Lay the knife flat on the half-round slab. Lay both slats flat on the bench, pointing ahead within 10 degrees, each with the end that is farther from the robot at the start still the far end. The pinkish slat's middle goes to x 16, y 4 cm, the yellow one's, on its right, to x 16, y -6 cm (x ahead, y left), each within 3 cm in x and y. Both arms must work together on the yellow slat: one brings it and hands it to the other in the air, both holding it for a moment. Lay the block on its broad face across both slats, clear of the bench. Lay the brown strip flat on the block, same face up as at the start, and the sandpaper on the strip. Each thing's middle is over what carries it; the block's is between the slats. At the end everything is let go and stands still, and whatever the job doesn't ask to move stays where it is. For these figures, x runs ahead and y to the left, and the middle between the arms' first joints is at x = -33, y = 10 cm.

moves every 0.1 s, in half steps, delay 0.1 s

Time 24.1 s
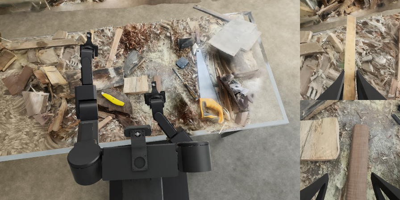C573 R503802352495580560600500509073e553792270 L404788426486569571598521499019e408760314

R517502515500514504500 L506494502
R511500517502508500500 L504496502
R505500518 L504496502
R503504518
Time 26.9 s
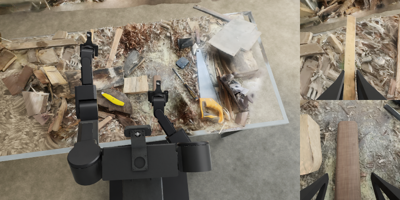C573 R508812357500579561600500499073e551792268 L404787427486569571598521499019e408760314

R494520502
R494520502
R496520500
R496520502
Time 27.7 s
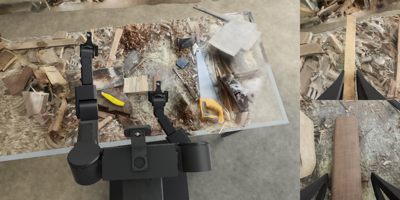C573 R508816359501579561600500498073e551792268 L404787427486569571598521499019e408760314

R494506498498500502460
R494504498498500502460
R498506496498500500460
R498504498498500500460
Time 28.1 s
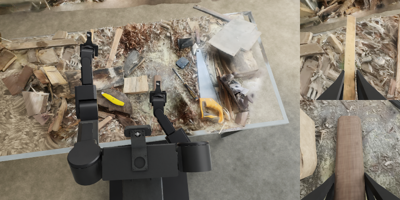C573 R508817359500579561600501499047e551792268 L404787427486569571598521499019e408760314

R498506498498500500460
R498506498
R498504498
R498506498
R498504498
R498504498
R498504498
R498504498
R498504498
R498490498
R500476498
R519458485
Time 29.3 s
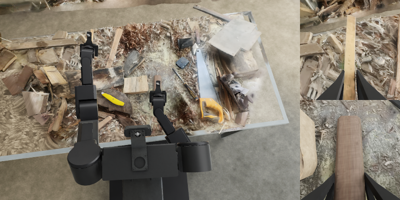C573 R508816359501581559600500498047e552792268 L404787427486569571598521499019e408760314

R537442476
R562452469508502500490
R576476462508502498490
R572492454
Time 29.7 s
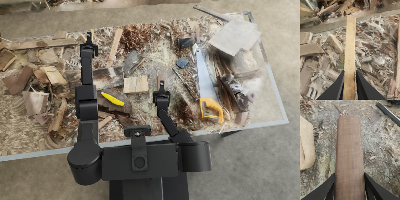C573 R516810353500581559600502497047e557792265 L404787427486569571598521499019e408760314

R550488470
R549482474
R554484467
R572488458
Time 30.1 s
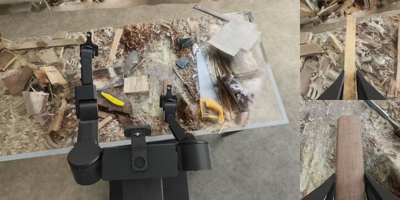C573 R524810348500581559600502498047e565790258 L404787427486569571598521499019e408760314

R554490467
R539492478
R531498480504500500490
R537506476
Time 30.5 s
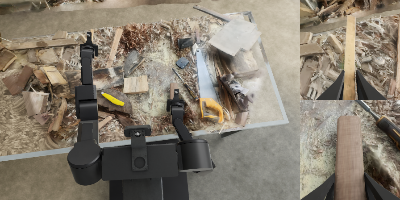C573 R533811343500580560600502497047e573787250 L404787427486569571598521499019e408760314

R529504479
R523498487
R516498491
R508502492
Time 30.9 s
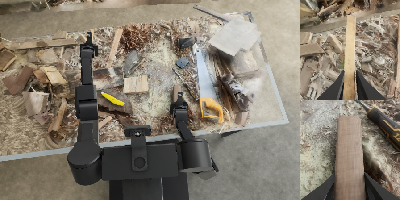C573 R538814340501581559600502496047e576786246 L404787427486569571598521499019e408760314

R508506492
R508510494
R510514493
R508508492
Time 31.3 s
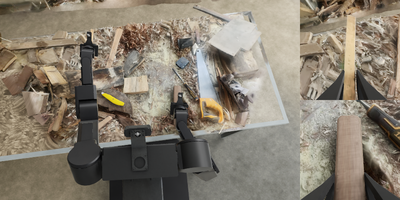C573 R538816340500580560600502496047e576786245 L404787427486569571598521499019e408760314

R508506492
R508508492
R508506492500500498519
R508506492500500498519
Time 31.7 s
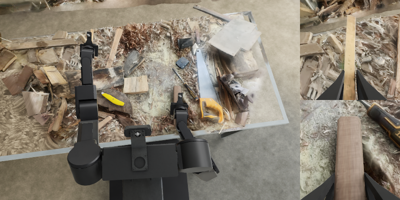C573 R538816340500579561600502497048e576785245 L404787427486569571598521499019e408760314

R508504492500498498518
R506502492
R506500494
R502496498
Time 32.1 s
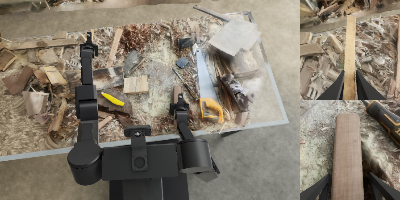C573 R539817339501580560600501497066e577785244 L404787427486569571598521499019e408760314

hold
hold
hold
hold
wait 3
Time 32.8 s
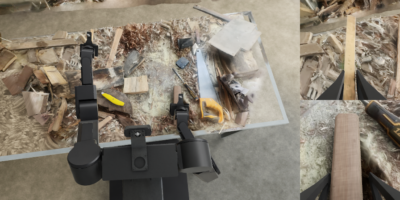C573 R539817339501580561600501497066e577785244 L404787427486569571598521499019e408760314

hold
R500482496 L516502491500504498490
R500464492 L535504480500508496490
R496446510500504500482 L556508469500512496490
R491440526498508502482 L566522459498514498490
R484440541502508504492 L562516463498512498490
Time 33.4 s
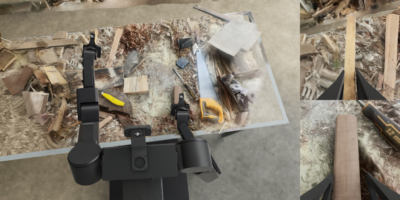C573 R541810337504583556600499494046e577785247 L414787422493569572598519492019e410764311

R475446559504510508500 L560508465500512496490
R471460565500512508500 L564504465502514496490
R472464575498514508500 L566510459500516498490
R474472575496514508500 L570514457498516498490
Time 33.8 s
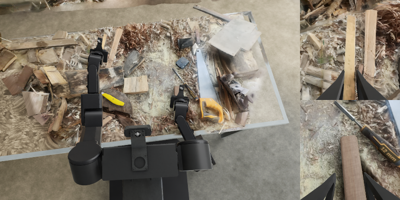C573 R538802346505583556599503487048e572787257 L424788417500569572597516484019e413770306

R476474573494514506500 L570512459498516496490
R474474571494514506500 L570510461500516496490
R474472573496516506500 L566512459500514498490
R474474571494516508500 L568514457498516498490
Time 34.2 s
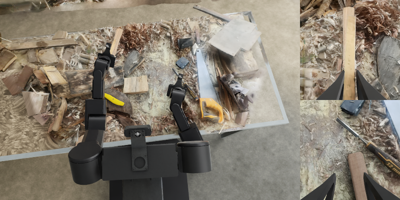C573 R535796359508585552597505477048e561789273 L437789410509570571596514474019e416775301

R476474571494514508500 L570514457498516496490
R469476566489518511500e270506534 L568512459498514496490
R460494536491516522500 L543510472500510498490
R481496521497504510500 L519508485
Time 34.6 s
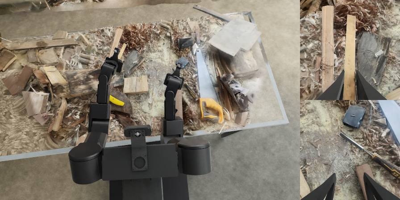C573 R530790371510587548594507467048e532790280 L449791403518570569593511465019e420779297

R506506504 L498506494
R500506502 L496506494
R496506502 L496508494
R496506502 L496508494
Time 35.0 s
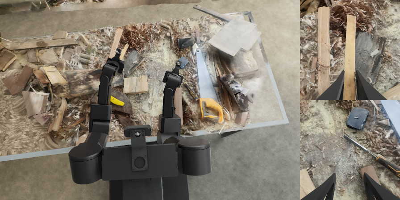C573 R530790373509587548594509466048e528789283 L451790402519570569593511464019e420779296

R498502502 L496508494
L498506496
hold
hold
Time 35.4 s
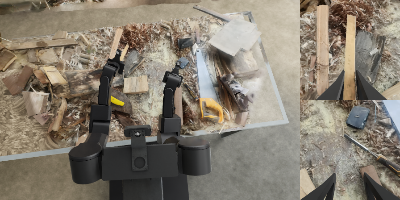C573 R530790373509588547594509466048e529789283 L451791401519570569593511464019e420780296

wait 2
R494498506500500502500e502498506
R479494521504500508500e509494520
R460484542507498516500e518486541
R447470561509498522500e527478563
R438466569507500526500e530470576
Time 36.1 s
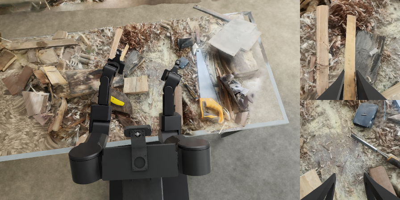C573 R525790377499588548591521464048e531788287 L451791401519570569593511464019e420780296

R437472567501500526500e534462582
R439480559495502524500e536456582
R449486552489506521500e536452580
R462490542487508517500e534450574
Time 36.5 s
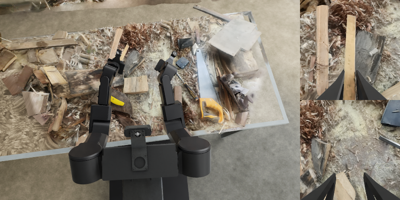C573 R510785389477586545580543459048e538780304 L451791401519570569593511464019e420780296

R476494535485510511500e533450566
R485498525486510507500e527456553
R493498520488508503500e520464541
R497498512492504500500e513476525
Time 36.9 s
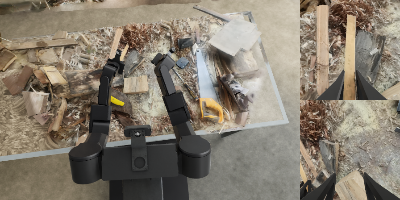C573 R506785394472588539572546449048e543772314 L451791401519570569593511464019e420780296

R500498506e505488512
R498498502
R498496502
R498496502
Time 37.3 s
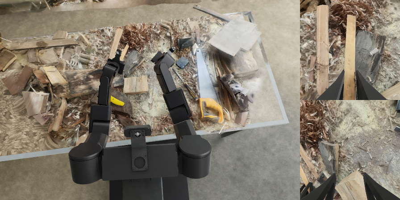C573 R507785395472589537571545446048e544770316 L451792401519570569593511464019e420780296

R498496502
R498496502
R500496502
hold
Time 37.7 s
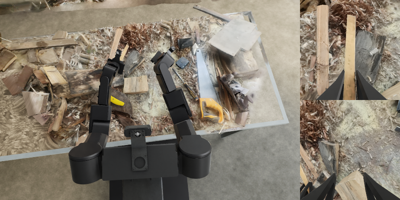C573 R506785395472589537572544447048e544770316 L451792401519570569593511464019e420780295

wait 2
L518502491502504502490
L537504480504508504490
L560508469508512504490
L574508466510514504490
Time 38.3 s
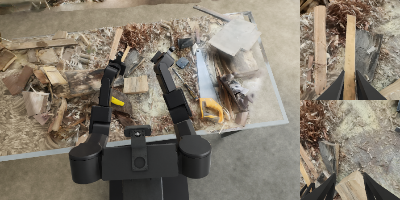C573 R506785395473589537572544447048e544770316 L454792399519569570591514461019e421781294

L582506464508516502490
L590500466508516500490
L588498466510516503490
L588500464510516501490
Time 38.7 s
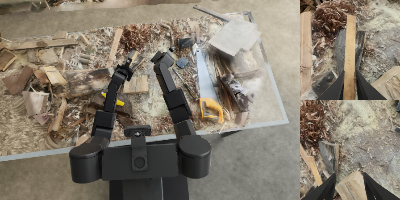C573 R506785395473589537572544447048e544770316 L465795392522566572586521454019e423784289

L563500475506510498490
L559498477504510498490e512504495
L559494479508510500490e508502498
L561500475508512502490
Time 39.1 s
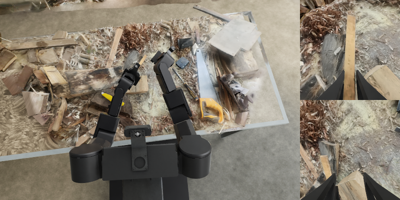C573 R506785395473589537572544447048e544770316 L477795387527562573582525449019e426786286

L547506476504508502490
L535502486502506500490
L537494490504506498490
L534492492504504498490
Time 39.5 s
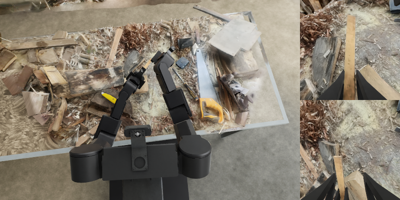C573 R506785395473589537572544447048e544770316 L483797383529561574578529445019e426786285

L537494488502504498490
L535494490502504498490e504498506
L534492492504504498490e502496508
L528494493504506500490
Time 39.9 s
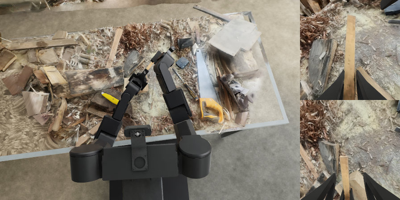C573 R506785395473589537572544447048e544770316 L487798381531560574577529444019e427787284

L514494499
L508494500
L510492501
L508492500
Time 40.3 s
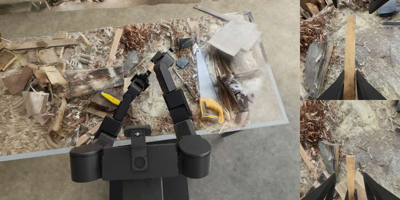C573 R506785395473589537572544447048e544770316 L490797380531559574576531443019e427787285

L508494502
L508494502
L508496502
L504496502
L506498500
L506498500
L506498500
L506498500
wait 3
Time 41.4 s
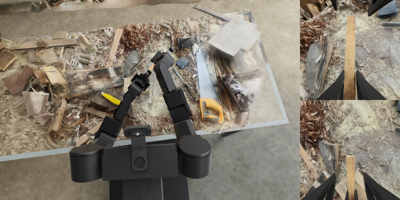C573 R506785395473589537572544447048e544770316 L490797380532559574577530443019e427787285

hold
R498516508504500500500
R493530512506502498500
R490532499
R480538493494500504500e504500498
R480540497496500504500e508498500
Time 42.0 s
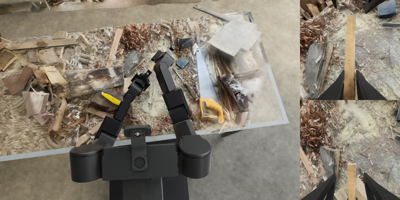C573 R506786398474587542572546448048e543770316 L490797380532559574577530443019e428787285

R494538500
R500528498
R496524498
R492524500
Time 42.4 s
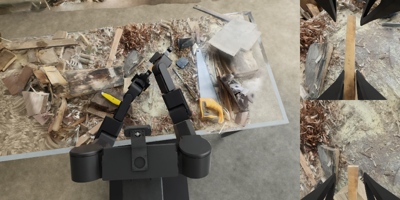C573 R505791399475588542573545448048e544770316 L490797380532559574577530443019e428787285

R492526498e502500500
R488526497496500504500e502498502
R494522498
R500518498
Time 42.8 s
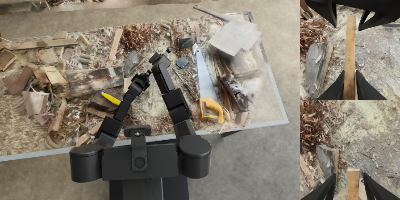C573 R503794400474588541572545448048e544770317 L490797380532559574577530443019e428787285

R498512496
R496510496496500502474
R496510496496500502474
R496508498498500502487
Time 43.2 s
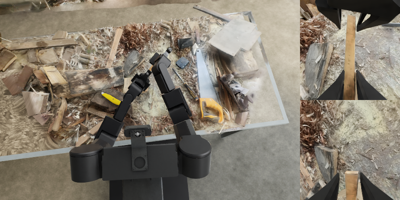C573 R504795400475588540572545447020e544770317 L490797380531559575577530444019e428787285

R496506498
R496504498
R496504498
R498504498498500500478
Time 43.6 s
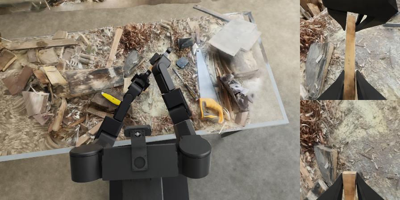C573 R503795399474588540572545448022e544770317 L490797380531559575577530444019e428787285

R498504498500500500478
R500502500500500500482
R500502498500500500482
R500500500500500500482
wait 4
L500500500500502500526
L500500500500502500526
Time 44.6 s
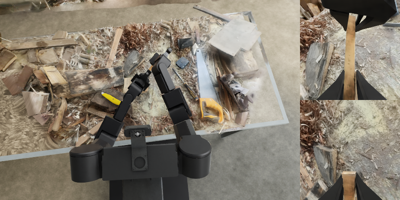C573 R504796399474588540572545448018e544770317 L490797380531559574577530444020e428787285

L498500500500500500522
L496500502
L496500502
hold
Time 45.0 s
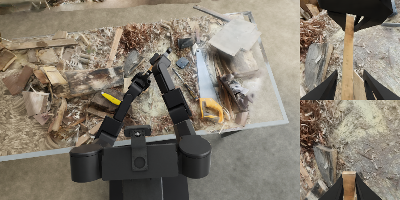C573 R504796399474588540572545447018e544770317 L490797380532559574576530443043e427787285

hold
L490480496
L482460491
R504500500498498498490 L463446512502496498515
R506500500498494496490 L444448533500490500515
R506502502498494496490 L434456543502488502508
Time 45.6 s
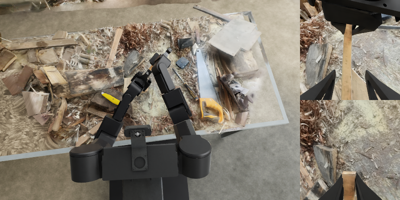C573 R503796399474588539573545448018e544770317 L489792379532561572577528442054e427786286

R516500505498492492490 L437470549500488500500
R518498507497488490490 L437494551494486500500
R520496509497488488490e535470526 L429502562494482502500
R516496509498494492490e527474521 L444506543496486504500
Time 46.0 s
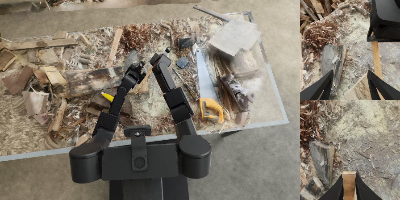C573 R503796399473590534578541453018e547768318 L481786388528561574581526447058e425783292

R523496511499490488490 L444510541494488504500
R522500507495484488490 L439508549492486502500e478476533
R526500509495482486490 L425504564490482501500
R522498509497490490490 L440502545494486504500
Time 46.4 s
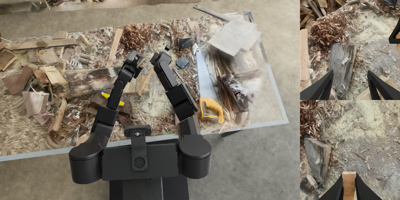C573 R506796399476593529585535460018e551763322 L474786397523564573584524452058e424779297

R518500507497490490490e523468521 L444508539494486502500
R516502505495484488490e525462523 L440512545492486500500
R531498514497482482490 L427506560490482499500
R525498511497490490490 L442498545496486502500
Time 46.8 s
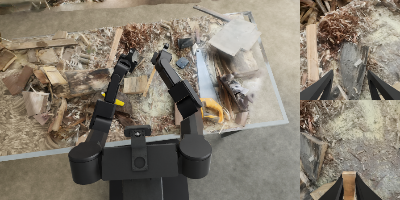C573 R508797400479595523592527471018e555758325 L464786407517568571588522458058e422774304

R520502507495490490490 L444506539494488502500
R516506503493484488490 L438520543490486499500
R522504509495482486490e519456525 L423518558490482499500
R520500509497490490490e519460521 L440504541494486500500
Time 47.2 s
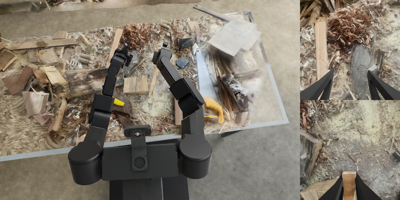C573 R508798400482597516595522479018e556754328 L458787414513570570590521463058e421770309

R533504512499490484490 L440516535494488502500
R528514509497486486490 L436528541494488500500
R530524506493484486490 L421536548492486502500
R526514507497492490490 L436518533494490502500
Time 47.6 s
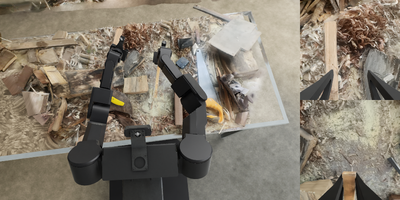C573 R511801400488599511599513491018e558748331 L450789424509571569593519468058e420762316

R526520507497492490490e505472514 L438526529492490502500
R520532507495484488490e497470518 L438538535494490500500
R532536510497484482490 L434544535492488500500
R522526505497494488490 L447532521492490500500
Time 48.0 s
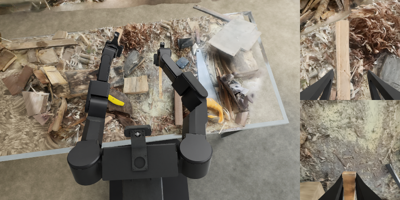C573 R514807401493599507600507501018e557745333 L441793432506572569594518472058e419755322

R514528503496496492490 L459536510492494502500
R502528504498494494490 L470540506
R500528502498496494490 L476538505
R500522502498496496490e486488509 L480532503
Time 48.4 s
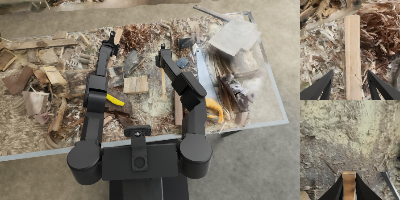C573 R516812401496600505600504503018e556745333 L436798434504573568595518475058e419749326

R500514502e492486510 L490520501
R506506506502498494490 L502512498
R502504508 L510506497
R498508504 L510502499
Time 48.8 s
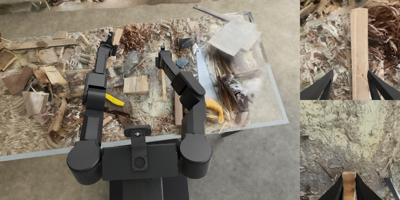C573 R517816401497600505600503504018e554744334 L433801434503574567595518476058e419746328

R496514502 L508502498
R496516502 L508500500
R496512500 L506502498
R498508498 L502500500
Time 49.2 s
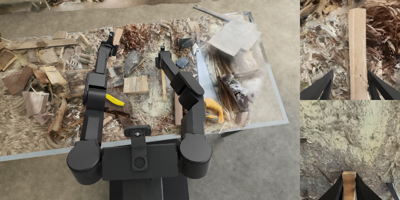C573 R517817402497600505600502505018e553744334 L434801434503574567595518475058e420746328

R498506498500498498521
R498504500500498498521
R498502500500500498518
R496502498
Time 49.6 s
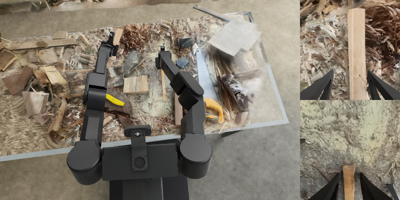C573 R517818402497600505600502505038e552744334 L434801434503575567595518475058e420746328

R494502498
R494500500
hold
hold
